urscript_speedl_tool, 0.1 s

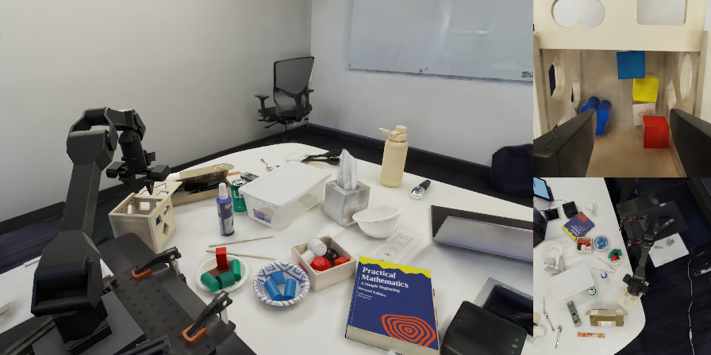R -409 463 877, -2 99 12, 99 3 -16, 42. Camera 644, -1 44 90, 100 3 0

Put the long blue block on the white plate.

speedl(in_tool([0.002, -0.001, 0.022, -0.04, 0.01, -0.05]), a=5)
rq_move(125)
